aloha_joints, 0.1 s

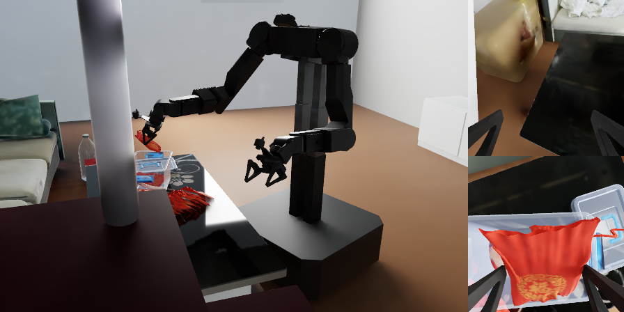R joints -29 25 13 -65 -22 -42 69, 625 -440 243, 29 -33 -90, -66 -75 6, 83. L joints 7 -10 1 90 0 -1 -39, 612 284 269, 84 10 -53, 1 -98 -17, 99. Torso joints 111. Base. Camera 1491 1199 820, -61 -72 -34, -76 65 0
[0.119, -0.174, 0.016, 1.567, 0.000, -0.022, -0.685, 0.99, -0.509, 0.428, 0.231, -1.129, -0.390, -0.728, 1.196, 0.83, 0.111, 0.000, 0.000, 0.000]

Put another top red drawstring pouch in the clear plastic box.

[0.119, -0.174, 0.016, 1.567, 0.000, -0.022, -0.685, 0.99, -0.509, 0.426, 0.216, -1.090, -0.411, -0.707, 1.125, 0.77, 0.111, 0.000, 0.000, 0.000]
